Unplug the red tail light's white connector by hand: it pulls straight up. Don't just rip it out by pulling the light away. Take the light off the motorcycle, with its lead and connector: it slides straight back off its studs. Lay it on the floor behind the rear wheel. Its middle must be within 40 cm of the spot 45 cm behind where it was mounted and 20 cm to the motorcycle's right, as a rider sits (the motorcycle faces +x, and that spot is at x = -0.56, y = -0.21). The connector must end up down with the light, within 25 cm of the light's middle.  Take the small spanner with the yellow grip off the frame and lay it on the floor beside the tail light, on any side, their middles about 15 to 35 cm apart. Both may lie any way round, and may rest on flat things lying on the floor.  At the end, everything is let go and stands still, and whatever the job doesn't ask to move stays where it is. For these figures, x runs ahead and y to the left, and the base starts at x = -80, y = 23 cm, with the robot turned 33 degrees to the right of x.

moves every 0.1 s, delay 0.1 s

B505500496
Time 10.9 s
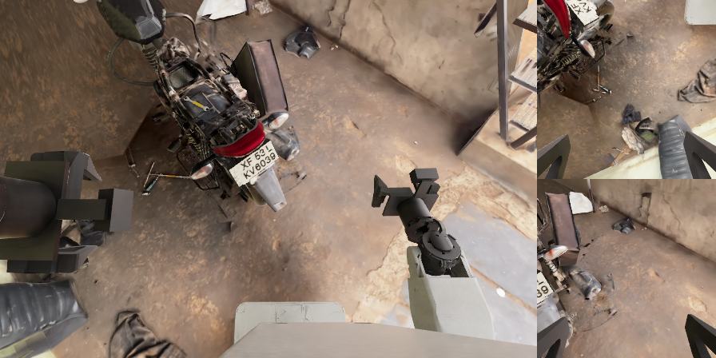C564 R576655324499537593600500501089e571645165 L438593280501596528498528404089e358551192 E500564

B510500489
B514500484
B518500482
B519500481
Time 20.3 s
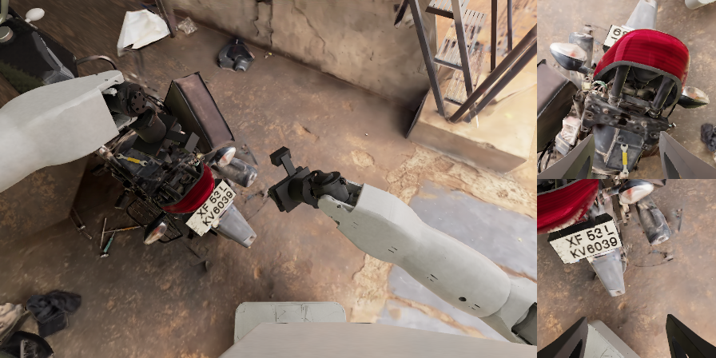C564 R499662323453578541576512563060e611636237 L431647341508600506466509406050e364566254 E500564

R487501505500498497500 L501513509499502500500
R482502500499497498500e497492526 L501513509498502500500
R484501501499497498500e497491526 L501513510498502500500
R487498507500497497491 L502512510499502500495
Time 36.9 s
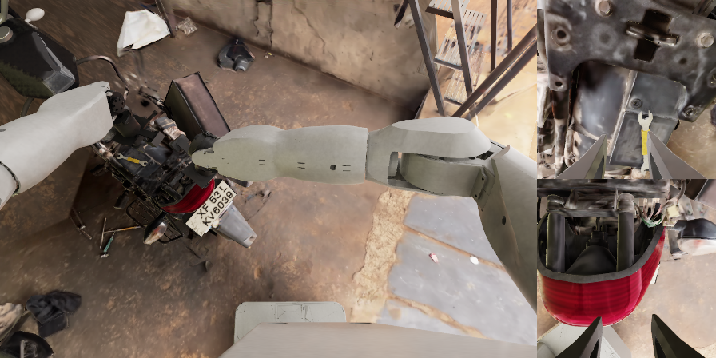C564 R445671338470593522560501580038e565598301 L391682368503600499461500408031e380583270 E500564

R487500509499500499500 L486502504
R487501508 L488502504501498500500
R487500507 L490503504
R489503506 L491505503
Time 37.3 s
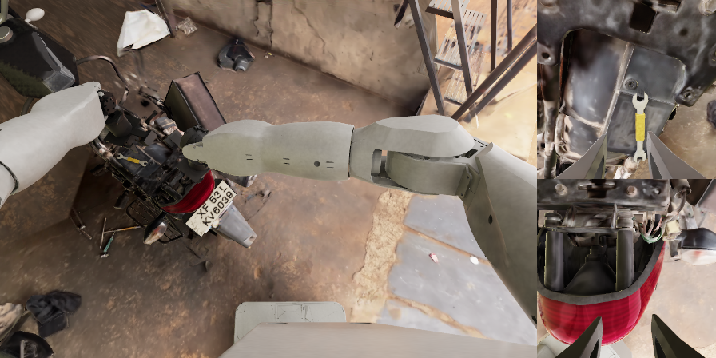C564 R441672341471593521560501580038e558597301 L384683369501600499465500407031e381583270 E500564

R490505506500500499500 L491506503501499500500
R491506508 L490507502
R490506506 L490507502
R491506504 L491506502
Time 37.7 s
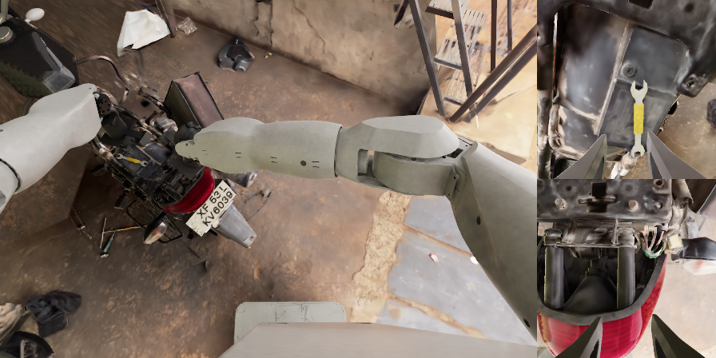C564 R436674344471594520561501580038e552597301 L379685369501600500466500406031e382584271 E500564

R492505505500500499500 L493506502
R493505505 L495506502500500500500
R493504504 L495505502
R494503503 L496505502501500500500
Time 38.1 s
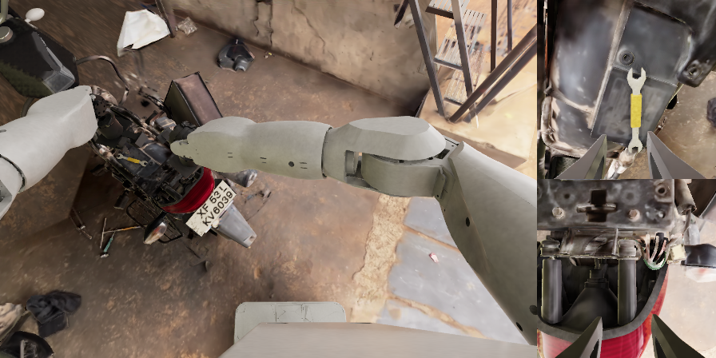C564 R434675346472594520561501579038e548596300 L376687370501600500467500406031e383585272 E500564

R495503503499500500500 L496504502
R497504503 L497504500
R498505503 L497504500
R499506501 L499504501
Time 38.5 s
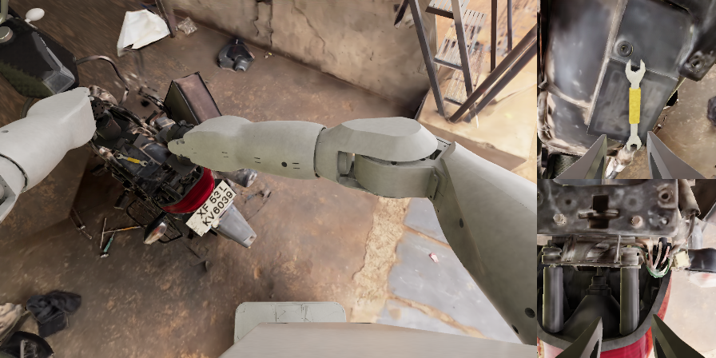C564 R432677347472594519561502579038e545596300 L373688370500600501467501406031e384586273 E500564

R499506501e496507495 L500504501
R498506501e496508494 L500504501
R498508498 L499504501
R498507497 L499504501
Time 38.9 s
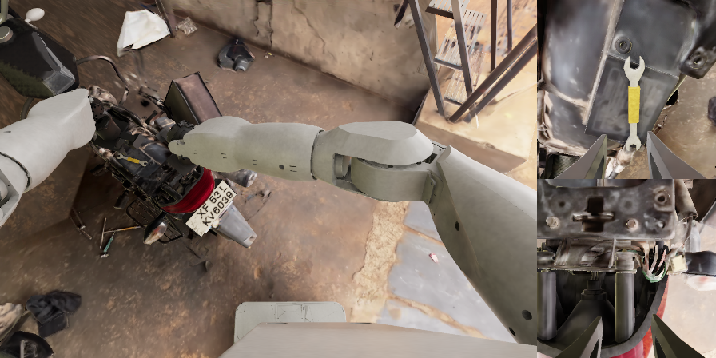C564 R432679348472594520561501579038e544598298 L372689370500600501467501406031e385587273 E500564

R498506499 L499504501
R498506501 L499504501
R498507500 L499504501
R498507499 L499504501
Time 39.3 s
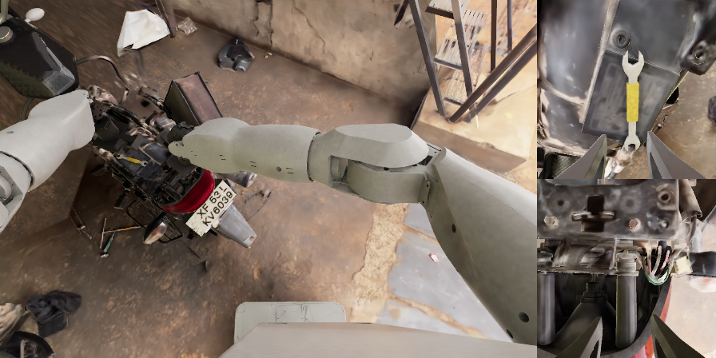C564 R431680348472594519561501580038e542598298 L371690370500600501467501406031e386587274 E500564

R498507499 L499504501
R498505499e497508494 L501503501
R500504499e499507495 L502502501
R500504497 L502501501
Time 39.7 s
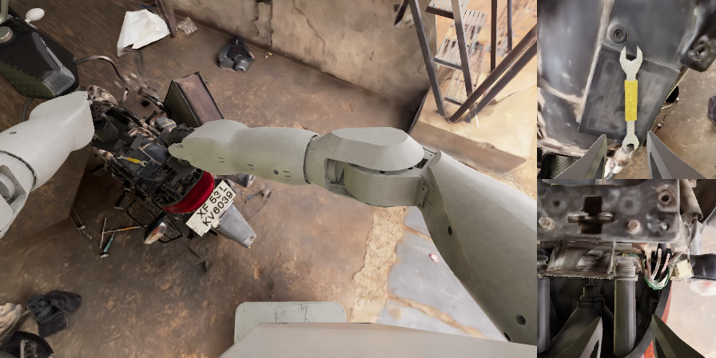C564 R431681349472594520560500580038e541599297 L370691370500600501467501406031e387588274 E500564

R500503498 L502501501
L502501501
L502501501
L502500501
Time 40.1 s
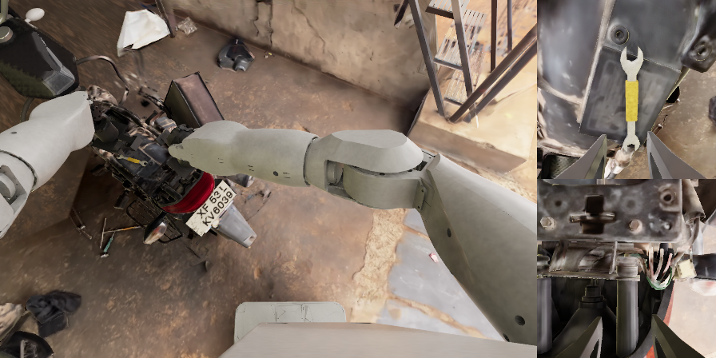C564 R430682349472594520560501580038e541600296 L370692370500600501467501406031e387588274 E500564

hold
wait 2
R500502500 L500501500
R500502499 L500502499
R500504500 L500504499
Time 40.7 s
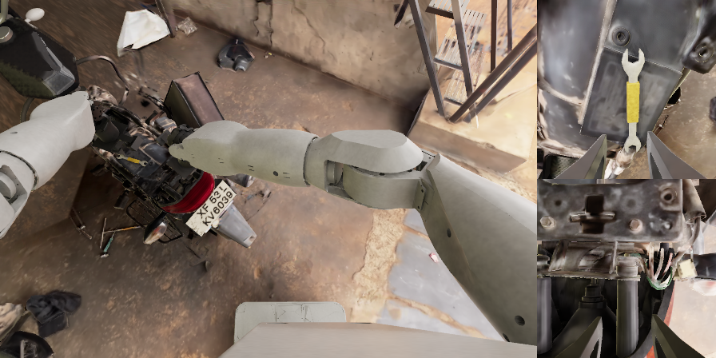C564 R431682349472594520560501580038e541600296 L370692371501600501467501406031e387588274 E500564

R500505500 L500505498
R499505501 L500505498
R499504501501499500500 L501505499
R499504501 L500505499499499500500
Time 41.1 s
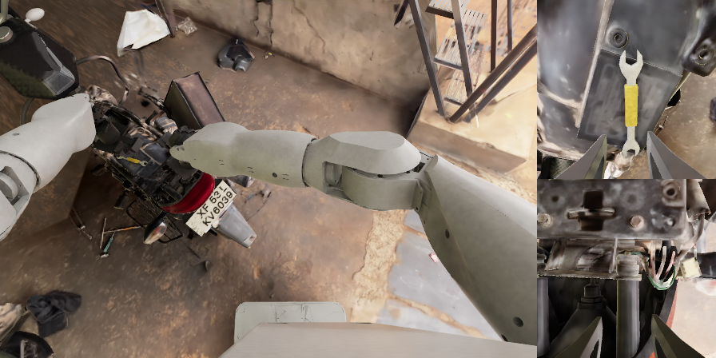C564 R431684348472594519560501580038e540600296 L370693370501600501467501406031e387589274 E500564

R499504501e497506495 L501506499
R499504502e497507495 L501506499
R499506500 L501505499
R499505500 L500505498
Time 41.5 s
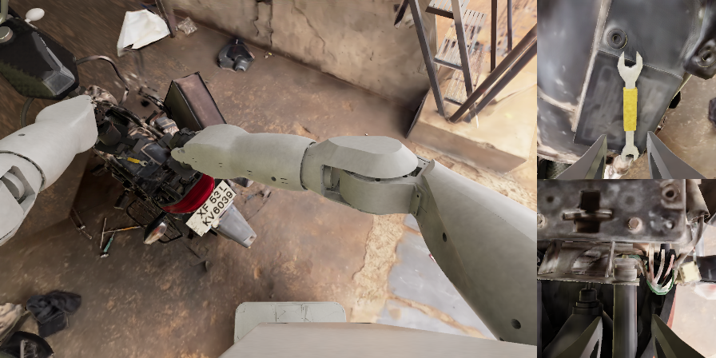C564 R431686349472594520560501580038e540602295 L370695370500600500467501406031e389590275 E500564

R498504501501499500500 L500505498
R499505501 L500506498
R499505501 L501506499
R498504502 L501506500
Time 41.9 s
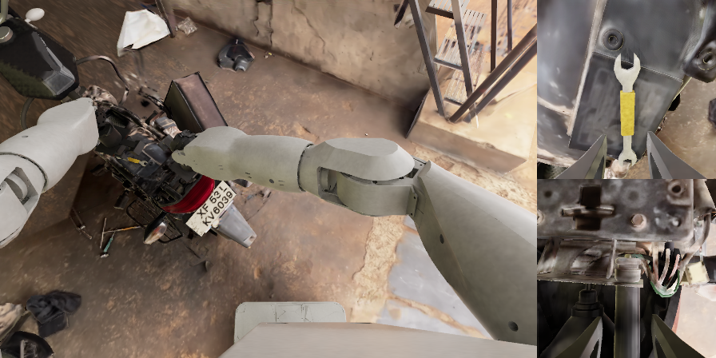C564 R430688349472594520559501580038e538602294 L370697369501600500467501405031e389591275 E500564

R498504502 L501506500
R498504501e495507494 L501505500
R498504500e495507493 L501506499
R498507499 L500506499
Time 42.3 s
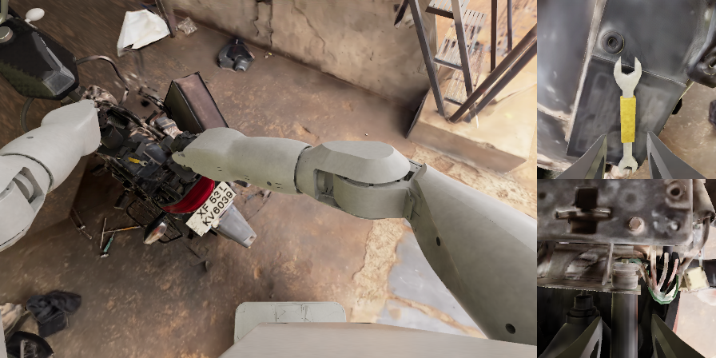C564 R430689350472594521559500581038e537603293 L370699369501600501467501405031e391592276 E500564

R498506500 L500506499
R498504501 L501505499
R498504501 L501505500
R498504501 L501505500
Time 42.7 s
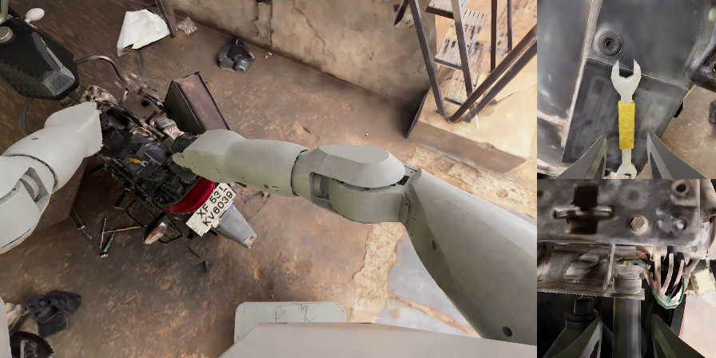C564 R429691350472594520559501580038e535604291 L370700369501600501467501405031e392593276 E500564

R498505501 L500506500
R498505501e494505493 L501506500
R498504501e494506493 L500506500
R498505500 L501505500
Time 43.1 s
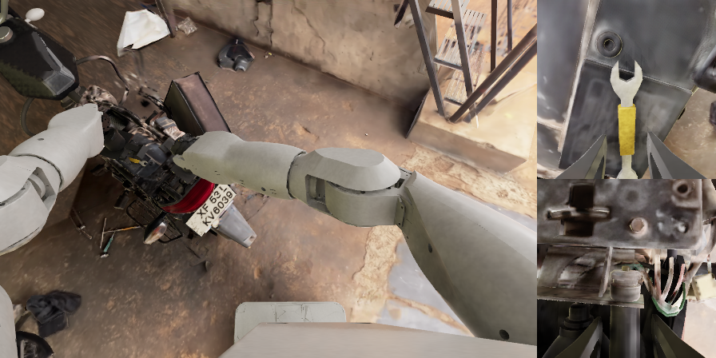C564 R429693350472594521559499581038e533605290 L370702369501600501467501405031e394594277 E500564

R498503500 L501504500
L500504500
R500500500 L500500500
R500500500 L500500500
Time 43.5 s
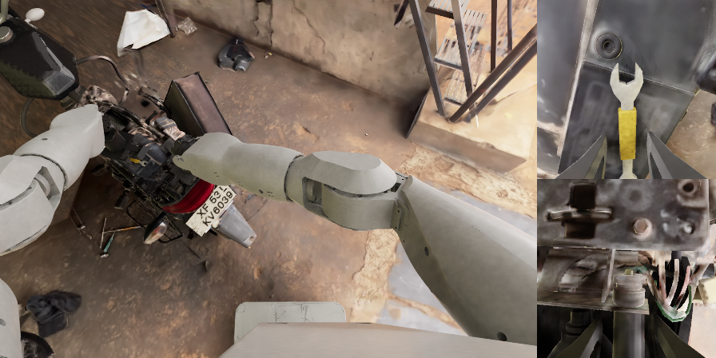C564 R428694350472594520559501580038e532605289 L370703369501600500467501406031e395595278 E500564

L498500499
hold
hold
R500500501500500500462 L500500500500500499469
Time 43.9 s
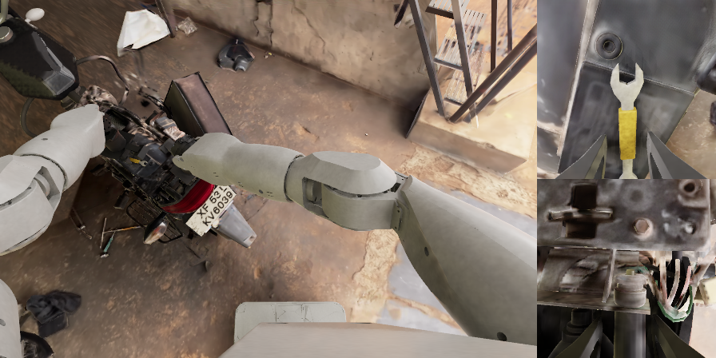C564 R428694350472594520559501580038e532606289 L370703369501600500467500406031e395595278 E500564

R500500500500500500462 L500500500500500499469
R500500500500500500478 L499500499500500500483
R500500500500500500482 L499500500500500500490
R500500500500500500482 L499500500500500500490
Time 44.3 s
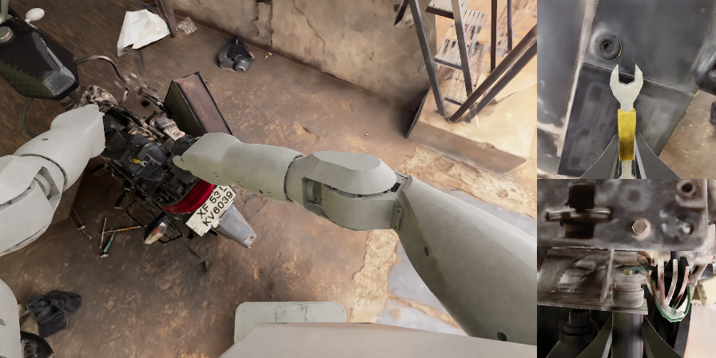C564 R428694350472594520559500581019e532606289 L370703369501600500467500406011e395595278 E500564

R500500500499500500482 L501500501500500500490
L499498500
R500500499 L500498500
L499495501
R502501499 L500492502
R502501498 L499489503
R503501497500499500490 L496487504
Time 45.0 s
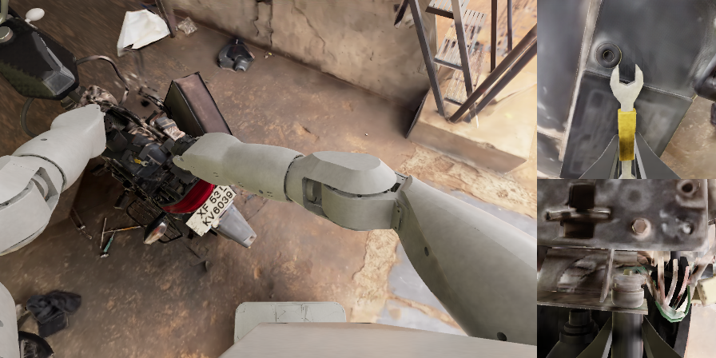C564 R428694350472594521559500581019e532606289 L371703369501600499466500406011e394594277 E500564

R504502496499498499490 L496486504
R504502496 L497486503
R505503495 L498486502
R506503495498498498490 L498487503
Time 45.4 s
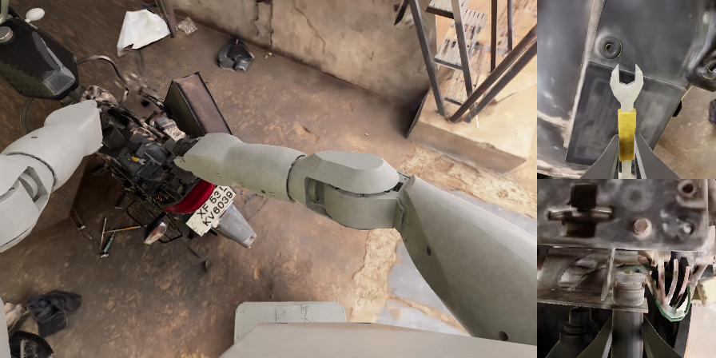C564 R429694350471593521559500581019e533606289 L371699369501600499466500406011e392592276 E500564

R505503495498498498490 L497490503
R506504494498498498490e503505497 L498491503
R506504494498498498490e504506497 L499490502
R507505493498499497490 L499490503
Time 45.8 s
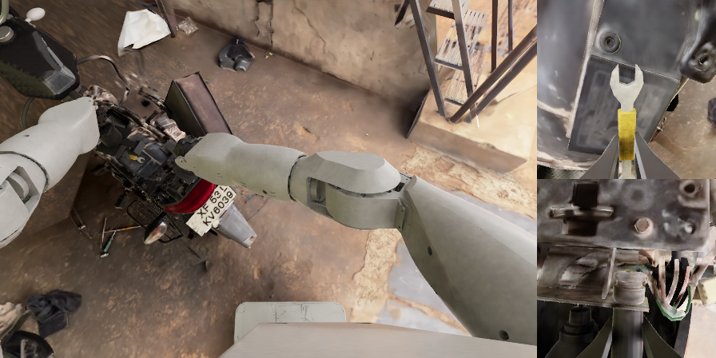C564 R429694350471593521558500582019e534606289 L371696369501600499466500406011e389590275 E500564

R507504492498499497490 L497490503
R508503492498499497490 L498491503
R508503492498498497490 L498491502
R508503492497498497490 L498491502
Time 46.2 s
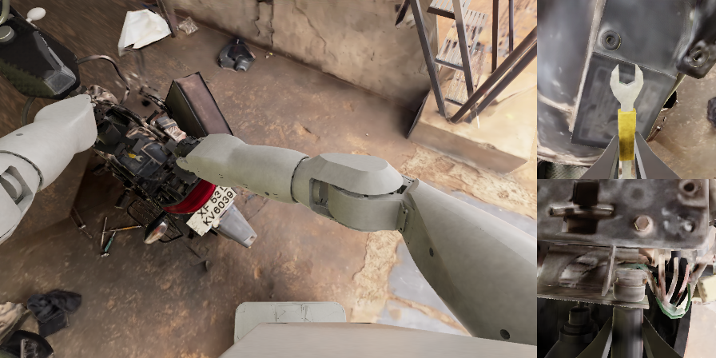C564 R430694350471594520557500582019e535607289 L371694369501600499466500406011e388589275 E500564

R503501495 L499493503
R504501495 L498493503
R504500494 L499494503
R504500494 L499493502
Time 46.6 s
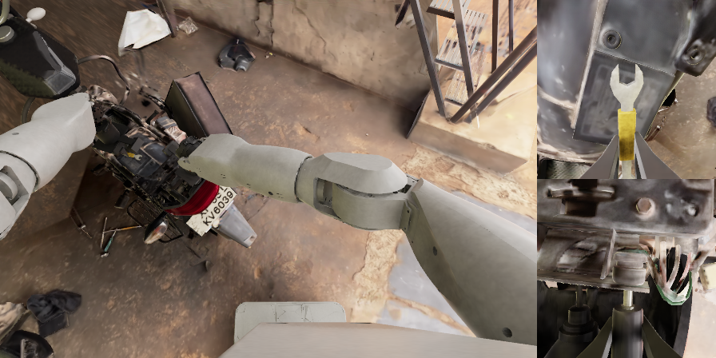C564 R432694348473594519556500583019e537608289 L371692369501600499466500406011e387588274 E500564

R504500494 L498494502
R504501493 L498495502
R504500494 L498497503
R502498497 L499497503
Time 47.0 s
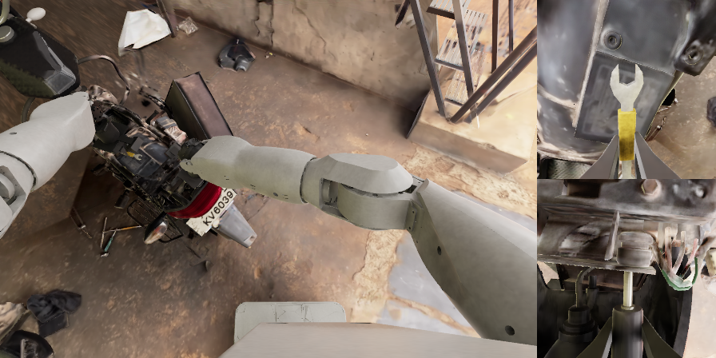C564 R434695346473595518556500583019e540608290 L371692369501600499466500406011e386588274 E500564

R501496500 L500497503
R499495502 L500496503
R498496501e502496504 L500497502
R497496501
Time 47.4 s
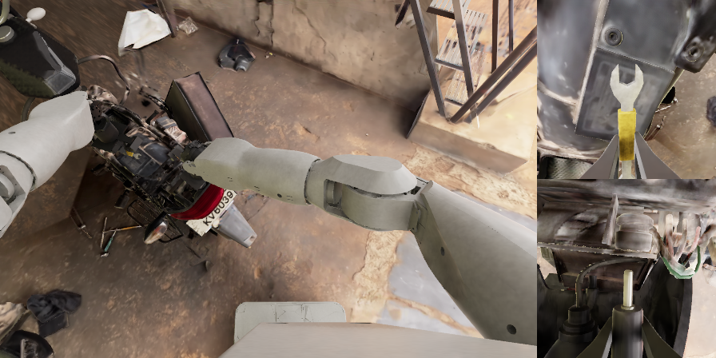C564 R435696345474595517556500583019e542609290 L370691370501600500466500406011e386588274 E500564

R497494503
R497494504
R497494503
R497495502
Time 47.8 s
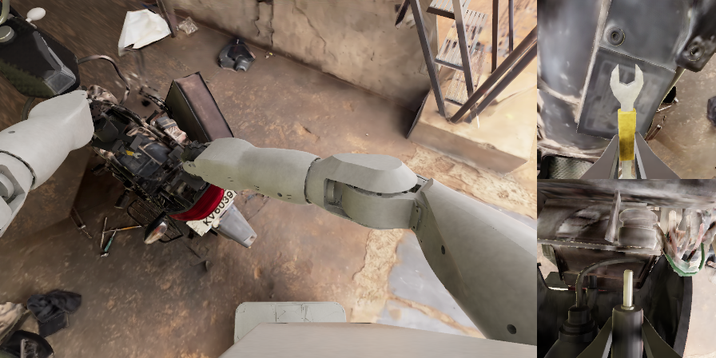C564 R435696345474595517556500583019e542609290 L370691370501600500466500406011e386588274 E500564

R498497502
hold
hold
hold
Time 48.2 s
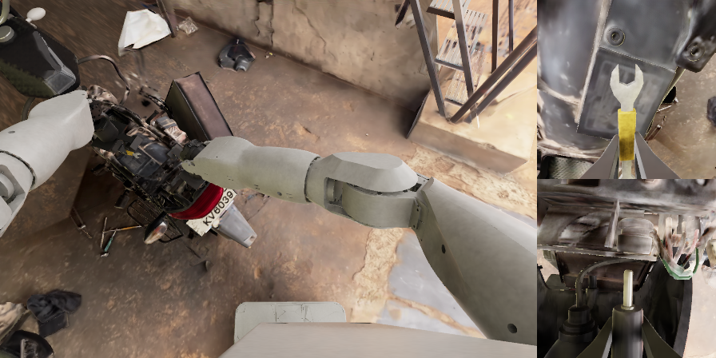C564 R435694345474595518556500583019e542608290 L370691370501600500466500406011e386587274 E500564

hold
R502500498 L502495498
R505499496 L504490496
R507500495 L504486496
R508502494 L501486496
R511503493 L503488495
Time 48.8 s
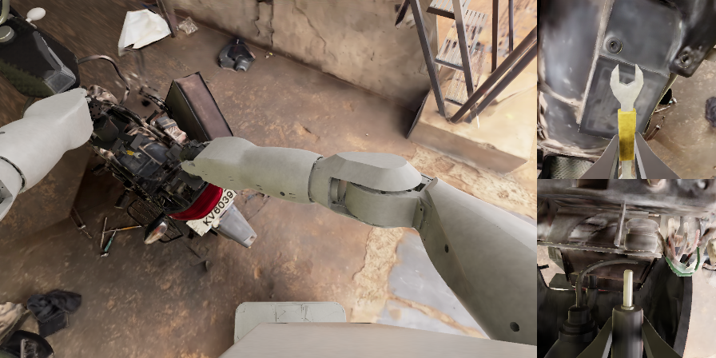C564 R435693344473594518556500583019e544609291 L372687368501600500466500406011e383585272 E500564

R512502491 L506490494
R513502491 L509490493
R513502491e518500504 L509490493
R513502490e517498505 L508489493
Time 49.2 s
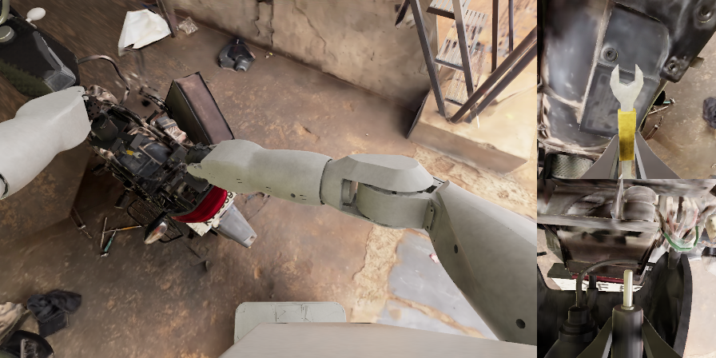C564 R439693342473595518556500583019e549610291 L375683366501600500466500406011e378582268 E500564

R512499493 L507489493
R511498494 L507490493
R509500497 L504493496
R510501495 L506497495
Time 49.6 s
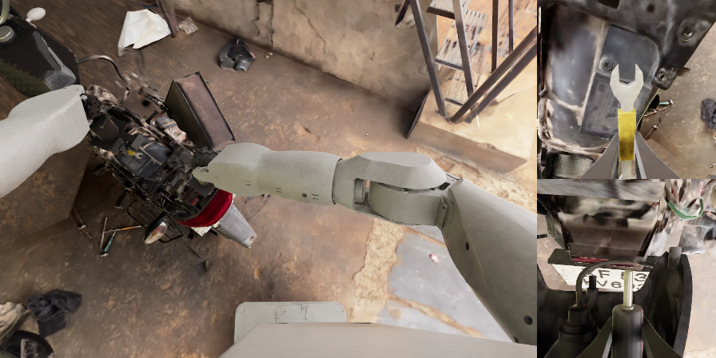C564 R443693339473595518556500583019e555610292 L378679363501600500466500406011e375580264 E500564

R511501491 L510500494
R513501488e517498503 L513501491
R514502489e518497504 L513502489
R515500493501500500490 L512502488500501500490
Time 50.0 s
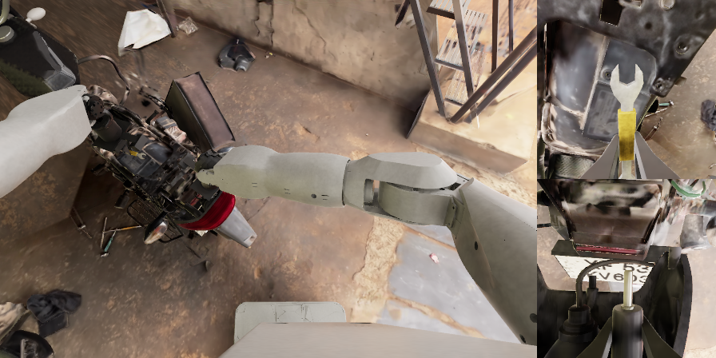C564 R446692335473595517556501583019e559610292 L382678361501600501466501406011e373579262 E500564

R515499495 L511503488
R514500493 L510503488
R514502491 L511503489
R510502492 L508503492
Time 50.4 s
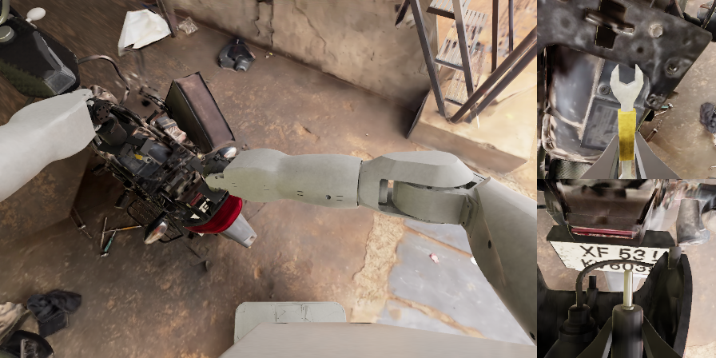C564 R451691333473594519556499583019e566610293 L387678358501600501466501406011e371578260 E500564

R510502492e512497503 L508503492
R511502493500501501490e514496503 L510503491
R513501494 L511503489499501500490
R515501495 L511504488
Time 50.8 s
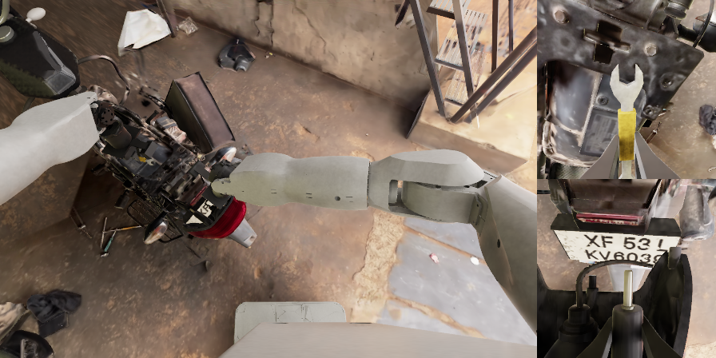C564 R454692329472594519556500583019e570610293 L391677355501600501466501406011e370578258 E500564

R517503495 L512504488
R516504493500500501490 L511504488
R516506491 L511504488
R515506490500500500490 L511504488
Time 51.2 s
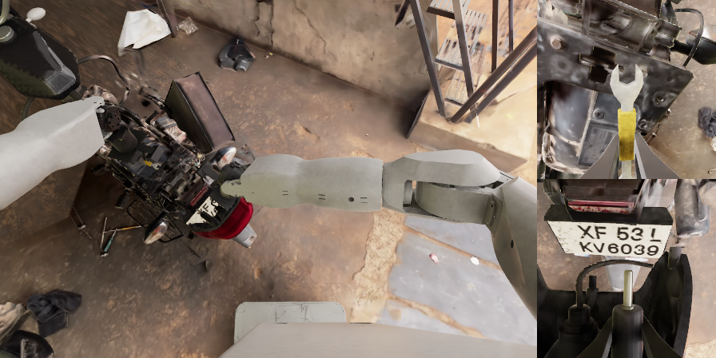C564 R460691329471594520557500582019e576610292 L396678352501600500466501406011e369577257 E500564

R511505492 L508504491
R511505493501500501490 L508504491500501500490
R512505493 L510503490
R515506493501501501490 L511503488
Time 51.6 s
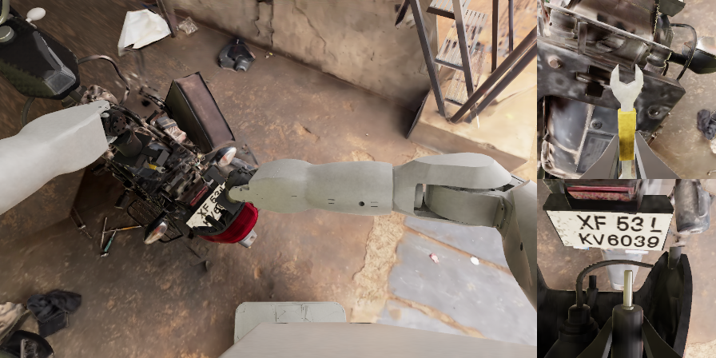C564 R463692326470593521557500582019e581610291 L400678349502600500465501406011e368577255 E500564

R518509493 L511504488
R517508493501501501490 L512504489
R516508492e518509488 L512503489500501501490
R516506493e517509487 L512503489
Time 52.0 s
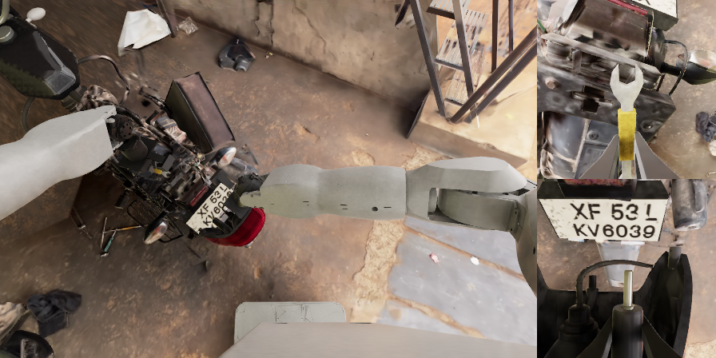C564 R469694325469592523558499581019e586611289 L405678345501600500465501406011e368577254 E500564

R515507491500500501490 L512503489
R512507491 L508504492
R512506494500500501490 L508504492
R513505495501500501490 L509503491499501500490
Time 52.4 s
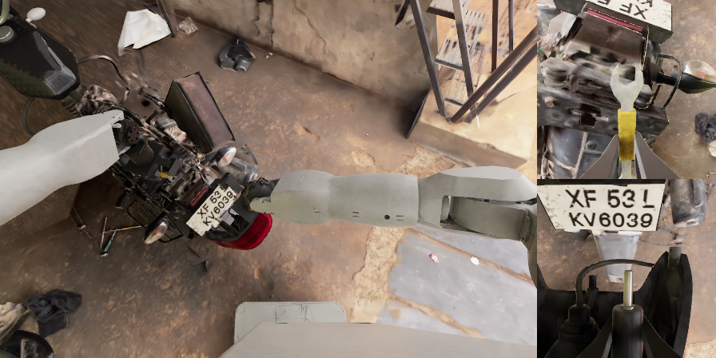C564 R474695323469592524558499581019e592613286 L409678342501600500465501406011e367577253 E500564

R514506493501500502490e516508487 L512503489
R516509491e517509485 L513503489
R518511490500501501490 L512503488
R517510489 L511504488
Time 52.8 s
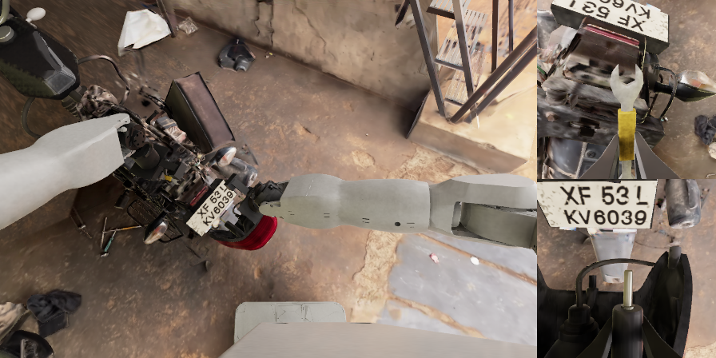C564 R478696322466591526559499581019e597615283 L414678339501600500464501407011e367577252 E500564

R515507492501501501490 L511504489
R514506494e515506486 L512503489
R511505494500500501490e512508486 L508503491500501500490
R512507491500500501490 L508504491
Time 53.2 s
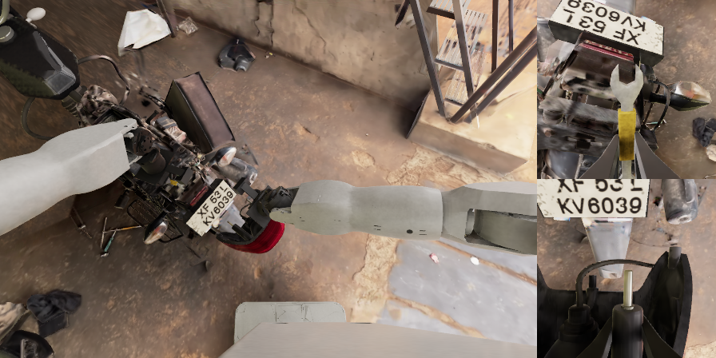C564 R483698321465590528560498580019e602616279 L418678335501600500464500407011e367577251 E500564

R514509490 L509504490
R515507492501500502490 L511505489
R516507493 L513504489
R517508492501501501490e515506483 L513504490500502500490
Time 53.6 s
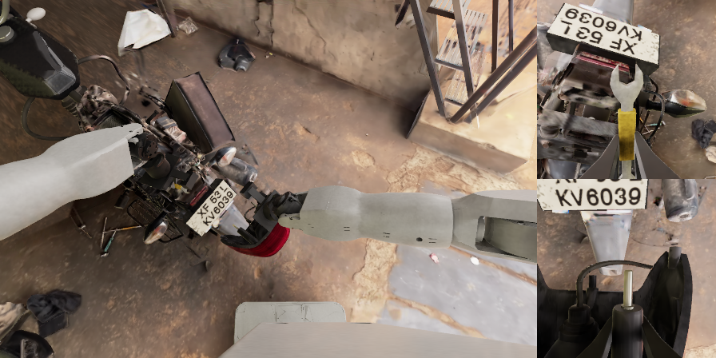C564 R487699318463589529560499580019e606617276 L422678332501600500464500407011e366577251 E500564

R517509492e515508481 L513504490
R516509490500501501490 L513505489
R515510487499500502490 L514505489
R509505493 L509504493
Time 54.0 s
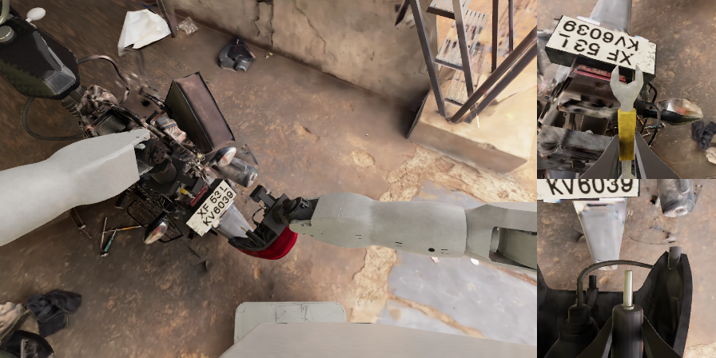C564 R494702316462587531561499579019e612618270 L427679328501600500463500407011e366578250 E500564

R511505496 L509505493
R511506494501500501490e510506485 L511506492
R514508492e512507481 L513507491
R517511489500501501490 L515507489
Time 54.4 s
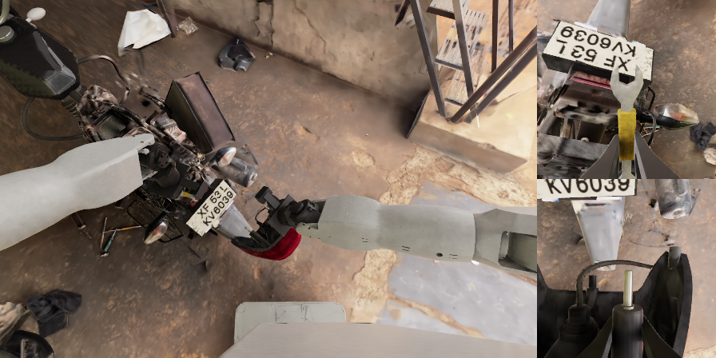C564 R496702317461586533561498579019e615618268 L429680326501600500464500407011e367578250 E500564

R517513487 L516507490
R515510490500500501490 L516507490
R514507494501500502490 L515507490
R512506494e510504483 L514507490
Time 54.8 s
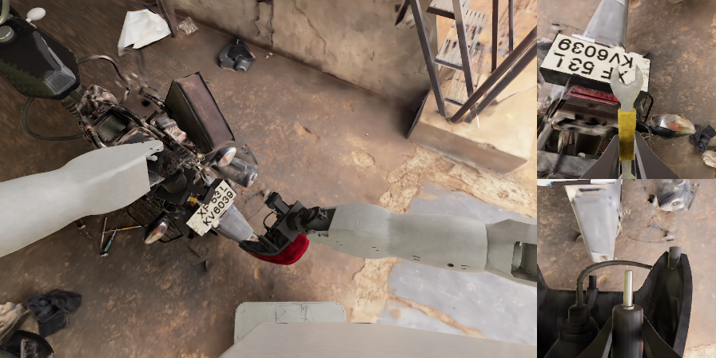C564 R502706314460586533562498578019e619619263 L433681322501600500464500407011e367580250 E500564

R513509492501500501490e510506482 L514507491
R514512490 L514508492
R515513488 L515509491
R515511491500500501490 L516510490
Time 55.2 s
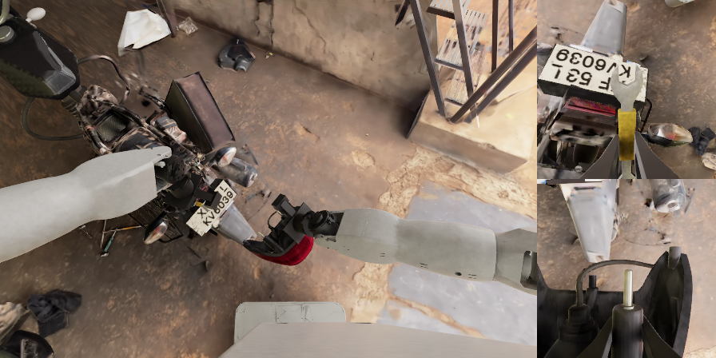C564 R506708313459584535562498578019e622620258 L438683320501600500464500407011e368581251 E500564

R515509496 L515510490
R515510495e509502485 L515509491500502500490
R515511492500500500490e508503484 L515509491e505512499
R513511491 L514508492e505512498
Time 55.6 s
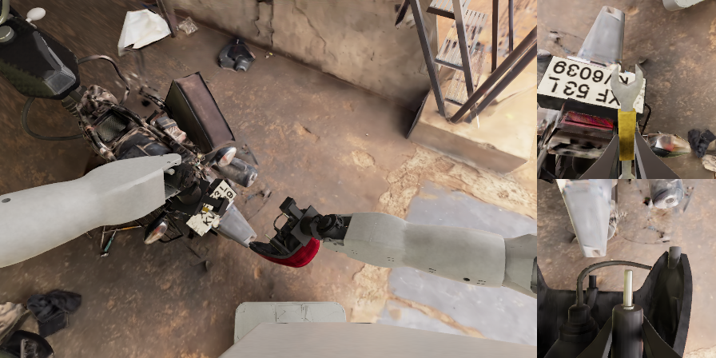C564 R511710313458583537563497578019e625619256 L442686317500600500463500407011e370584252 E500564

R512512489499500501490 L513511489
R512511493 L513512488
R513511495501500501490 L514511490
R514512494 L515511491
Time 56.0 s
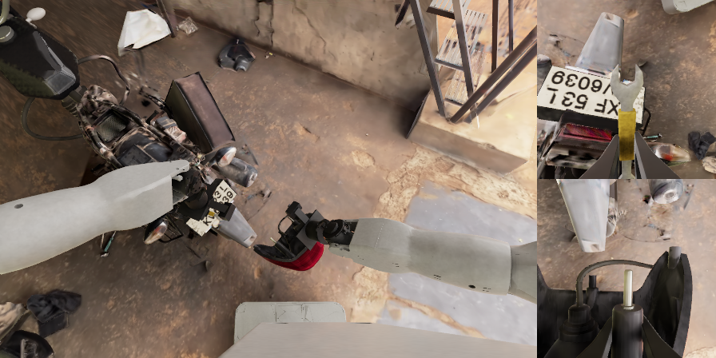C564 R515714311457582537563498578019e628620252 L446688314500600500463500407011e371587251 E500564

R514512493501500501490 L515511491
R514512492e506502487 L514511492
R514513492e506502487 L514511491
R513512493500501500490 L513511492
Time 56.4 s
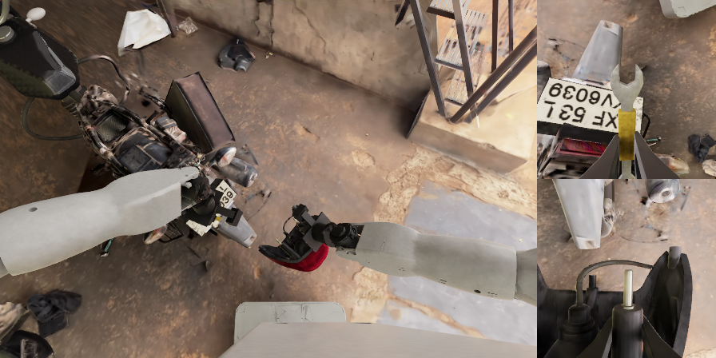C564 R520717310456581539563498578019e630619250 L451692311500600500463500407011e373590252 E500564

R512512493 L513512492
R511511495 L513512492
R512512495 L513513492
R511512493500500501490 L512513493
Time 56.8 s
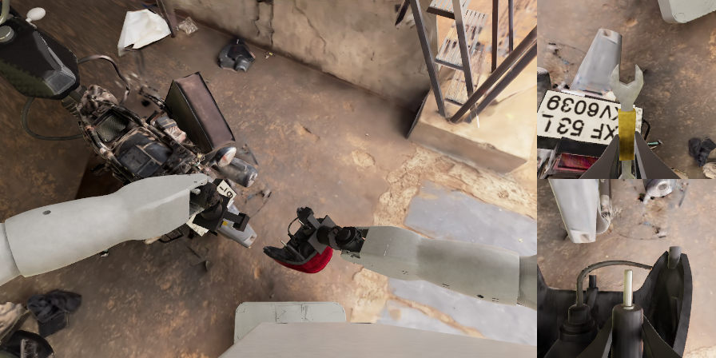C564 R524721310456581539564498577019e631620247 L455695309501600500462500407011e375593253 E500564

R512513493 L512513493
R512513493 L512513493e508515498
R512514493 L513514492e508515497
R512513494500500501490 L513515489
